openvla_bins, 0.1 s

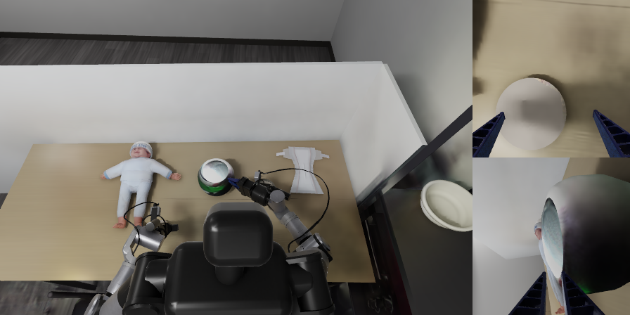R -33 116 1275, -76 -39 52, 18 65 74, 19. L -365 346 1240, -5 7 100, 99 -8 6, 102. Camera 1284, 0 -54 -84

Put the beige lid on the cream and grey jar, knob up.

128 128 128 128 128 128 49 126 132 128 128 127 125 255
